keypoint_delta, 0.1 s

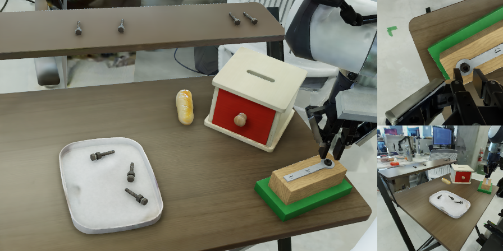R 341 611 721, 0 100 0, -100 0 -3, 23. Camera 690, 9 63 77, 99 -15 0

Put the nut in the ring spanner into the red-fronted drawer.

R500509500504501500495501500
